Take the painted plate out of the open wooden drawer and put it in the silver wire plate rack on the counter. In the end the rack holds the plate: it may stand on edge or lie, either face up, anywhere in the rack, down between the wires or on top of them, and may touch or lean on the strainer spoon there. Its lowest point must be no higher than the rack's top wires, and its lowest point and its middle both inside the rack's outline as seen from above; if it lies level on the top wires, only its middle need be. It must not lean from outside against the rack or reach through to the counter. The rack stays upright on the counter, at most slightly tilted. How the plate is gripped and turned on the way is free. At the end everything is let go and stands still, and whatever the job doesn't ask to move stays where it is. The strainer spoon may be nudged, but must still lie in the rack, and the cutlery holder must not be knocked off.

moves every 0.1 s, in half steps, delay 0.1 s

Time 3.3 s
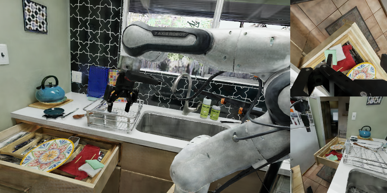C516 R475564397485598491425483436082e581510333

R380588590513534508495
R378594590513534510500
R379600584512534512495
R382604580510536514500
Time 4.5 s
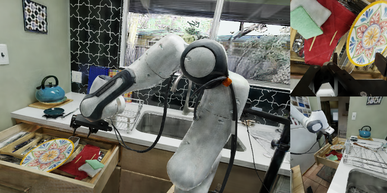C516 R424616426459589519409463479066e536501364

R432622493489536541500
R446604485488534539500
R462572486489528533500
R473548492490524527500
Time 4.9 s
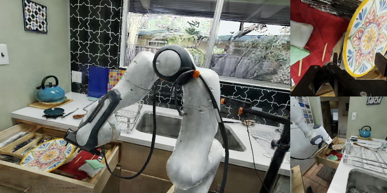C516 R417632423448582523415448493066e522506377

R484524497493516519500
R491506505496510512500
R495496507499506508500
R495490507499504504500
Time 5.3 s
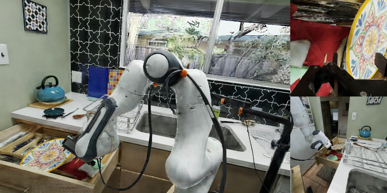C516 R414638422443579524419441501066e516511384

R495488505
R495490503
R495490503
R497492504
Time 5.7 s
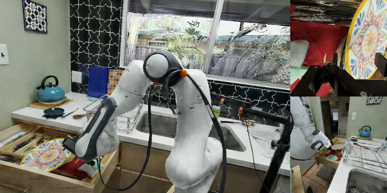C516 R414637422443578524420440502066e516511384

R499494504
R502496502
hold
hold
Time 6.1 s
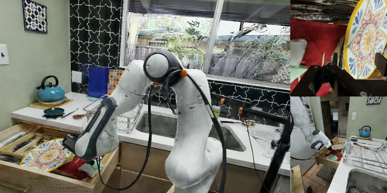C516 R414637423442578524420440502066e516511384

hold
R495514505
R490530511502502500500
R477550519504504501500
R466568523506504499500
R456576523506500499500
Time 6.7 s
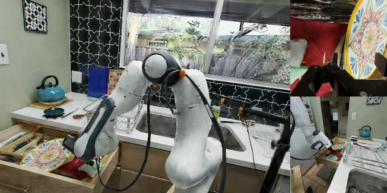C516 R413639424442577526421439505066e513513386

R452578525506498499500
R457568526
R463558527
R473542520
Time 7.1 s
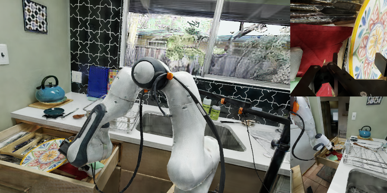C516 R408646426442577527421439505066e507518389

R482530513
R489520508505498497460
R493516505505498497460
R495514505505496497460
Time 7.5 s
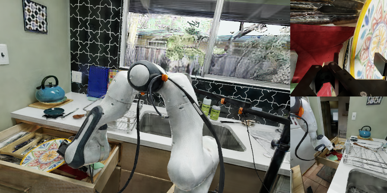C516 R406649428442577527421439505058e504522391

R495516503505496497460
R497516504504496499460
R497512504502498498466
R497508504502500500475
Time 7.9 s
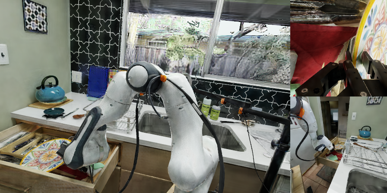C516 R405650428443577528421439503025e503522391

R502510498500498498476
R507512497498498498477
R509512497499498496477
R509512497
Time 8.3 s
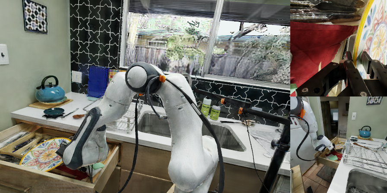C516 R404649429442576528421439503023e503522391

R509512497
R509512495
R509512495
R509512495
R509512495
R509512495
R509512495
R509512495
R509512495
R509512495
R509512495
R505496497498500498490
R500480498498500500490
R492452499
R486426500500498502490
R480396499498498502490
R478374497496498501480
R484348497494498501483
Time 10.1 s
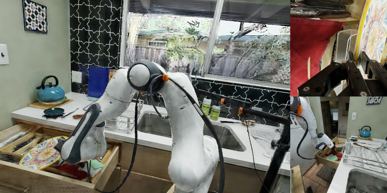C516 R400640430440574529423437502015e506518387

R490330496494498501486
R512318500494498501489
R530310503492500499493
R554310505494502497500
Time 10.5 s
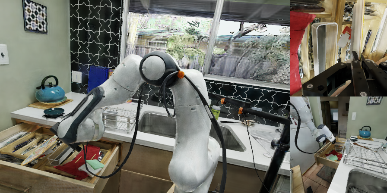C516 R396621431438574526423436502004e515511380

R569306509494502499500
R580306505494504501500
R585308501494502501496
R589310502494500501496
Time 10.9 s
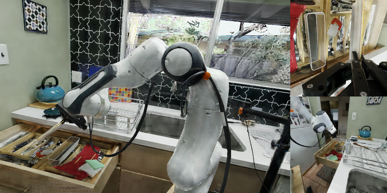C516 R402596434439576523423436505004e530503368

R592314507494498501496
R599320516
R602326522495500503496
R610340534495500503496
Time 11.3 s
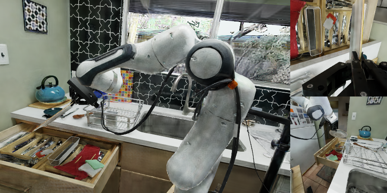C516 R415569437438576520423436506004e546500355

R617352541495500503496
R627372555495500503496
R634388564495500503496
R638412573495500505496
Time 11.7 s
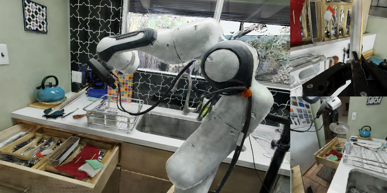C516 R433551446438576517424436507004e555500350

R641430579493500505496
R641450583493500505496
R640464587493500505496
R638472589495500505496
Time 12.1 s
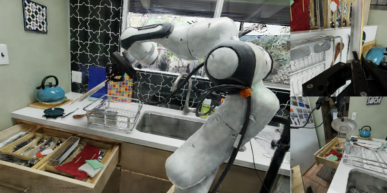C516 R454545461436576515425435508004e559500350

R635478590495500505496
R633482594495500503496
R630484598493500503496
R630484600493500503496
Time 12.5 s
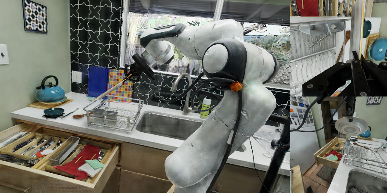C516 R473545473435575513426434509004e560500353

R627484603493500505496
R627494607493498503496
R624504609495498503496
R614526609
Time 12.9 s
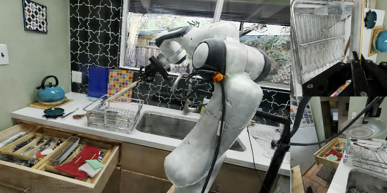C516 R496547490433574511427432510004e557500364

R604544608
R582562594
R564572583
R542572565
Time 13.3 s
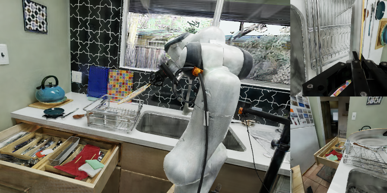C516 R509556503433574511427432510004e552501376

R528566551
R519550535
R514536527
R512512516
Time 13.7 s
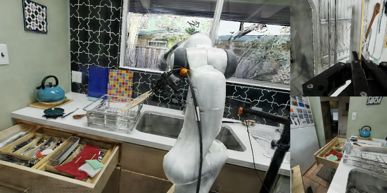C516 R513570510434575509426433510004e547503386

R509492509
R507478505499504504496
R508472503499504504496
R508472501499504504496
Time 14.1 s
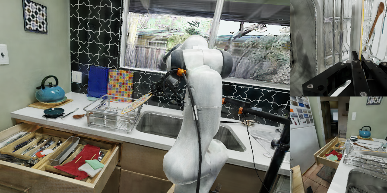C516 R513573512434575509426434510004e546504388

R508474501497504504496
R507478497497504504496
R501484494495504503496
R497490493
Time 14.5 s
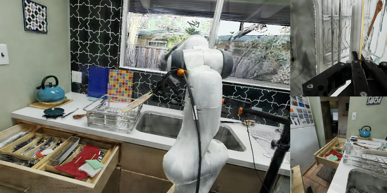C516 R515571513434574510427433510004e546504388

R493494493
R493496493
R497498493
R501498496
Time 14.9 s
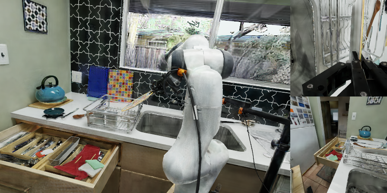C516 R514570513433574510427432512004e546504388

R503500496
R503502496
R503504496
R501504496
R501504496
R501504496
hold
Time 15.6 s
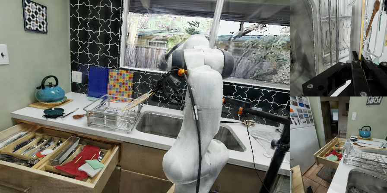C516 R514570512433574510428432512004e546504388

hold
hold
hold
hold
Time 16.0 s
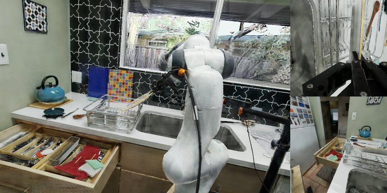C516 R514570512433573509428432513004e546504388

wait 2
R498514502
R492526501502498498496
R488540500504498501496
R485550504506498501496
R487554506506500501496
R488554510506500501496
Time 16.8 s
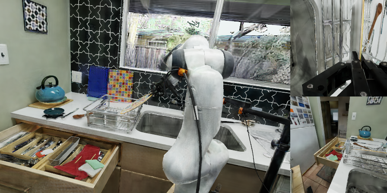C516 R513576510433574508427433511004e546504388

R490546513506502503496
R494542515506502503496
R495536517506502503496
R497530520506502503496
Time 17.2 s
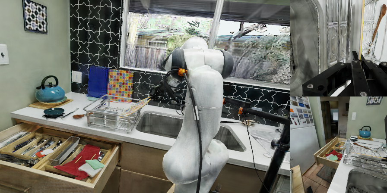C516 R512581509433573508427432511004e546504388

R499526520
R499522520
R501520520
R501520520
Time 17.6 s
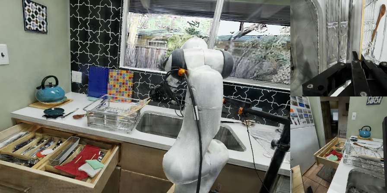C516 R511582509432572509428431510004e546504388

R501520520
R501520520
R501518518
R504516515
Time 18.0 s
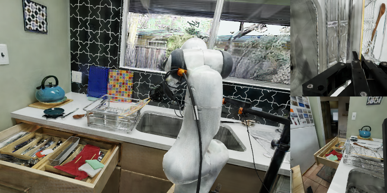C516 R511583510431572509429431510004e546504388

R506514511
R506514511
R506514511501500496536
R506512511501500496536
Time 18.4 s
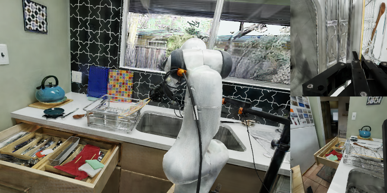C516 R511583510431572510429430510005e545505389

R505512509501500496533
R499502504500500498524
R498490500500500500516
R498484500500500502507
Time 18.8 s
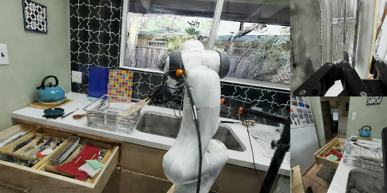C516 R512587512433573511427432510037e544505390

R498484498
R499488496
R497492491
R495494491
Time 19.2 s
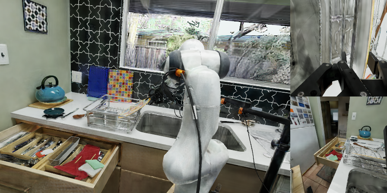C516 R512585513433573511427432509040e544505390

R496496489
R497496491
R499496494
R513480492498500502506
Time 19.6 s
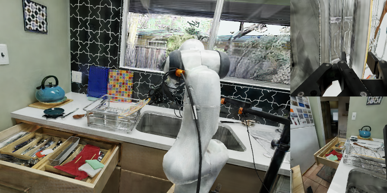C516 R512585512433573511428432509040e545505390

R530466493500500500506
R544440491500500500511
R554422490500500498506
R540400492501500496511
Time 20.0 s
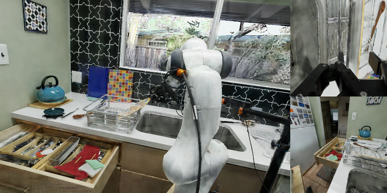C516 R514579511431572511429430510050e546505388

R519386495499500496506
R500390498499498496508
R492402501499498494500
R493428505499498494500
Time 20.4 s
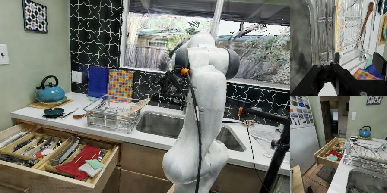C516 R517562510430571511430429510061e549503385

R495448505499500492500
R497474506499500492500
R499494504499498492500
R502504502499498494500
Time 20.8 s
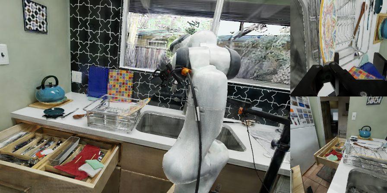C516 R516552510430571511430430510062e549503384

R502510502499498494500
R503510505499500494500
R503510505499500494500
R503510505
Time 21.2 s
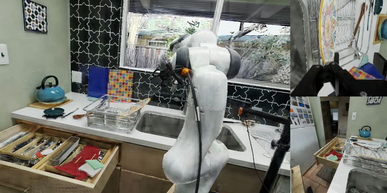C516 R516552510431571511429430510062e549503384

R503506507
R503504509
R503504509
R503504507
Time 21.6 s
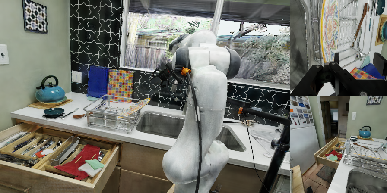C516 R516553510432573510428431510062e549503384

R501502504
hold
hold
hold
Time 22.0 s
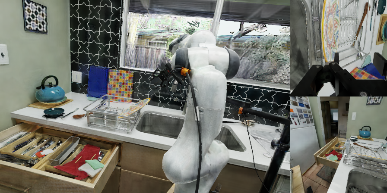C516 R516553511432573510428432510062e549503385

hold
hold
hold
hold
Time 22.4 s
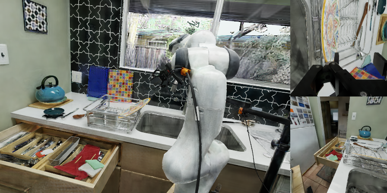C516 R516553511432573510428432510062e549503385

hold
hold
hold
hold
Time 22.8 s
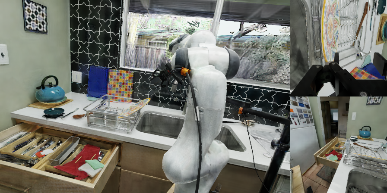C516 R516553511432573510428432510062e549503385

hold
hold
hold
hold
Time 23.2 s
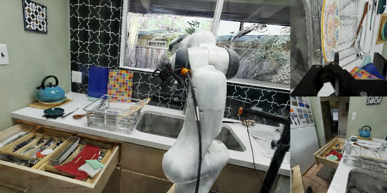C516 R516553511432573511428432510062e549503385

done
